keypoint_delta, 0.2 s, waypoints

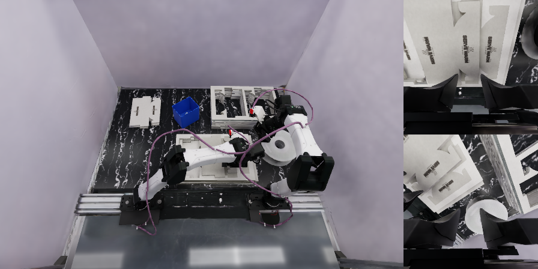R 309 787 479, -40 89 24, 53 1 85, 55. L 162 849 362, -1 87 49, 100 0 1, 62. Camera 956, 1 85 52, 100 -2 0

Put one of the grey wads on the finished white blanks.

R500500500502500504498500496 L509522493501500501492499499
